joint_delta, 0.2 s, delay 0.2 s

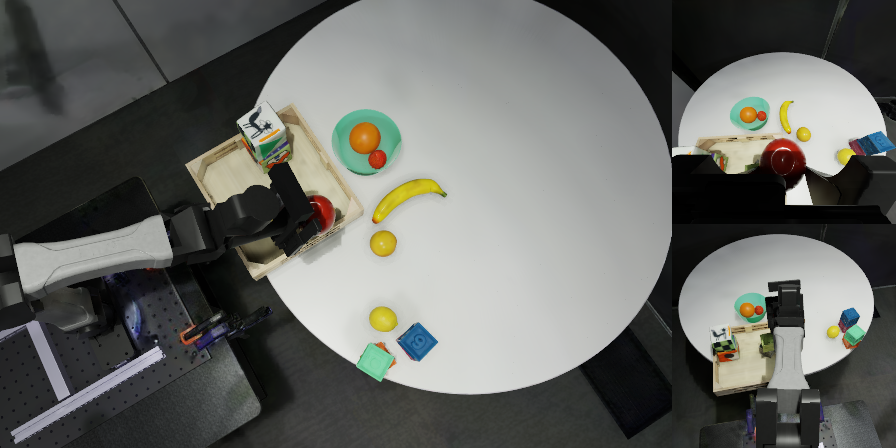R joints -9 94 71 -13 -6 -5, 454 -56 224, 81 -2 -59, -1 -100 1, 66. Camera 394 -290 1123, 11 21 -97, 87 -49 -1

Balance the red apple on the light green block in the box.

R572464483464562552497
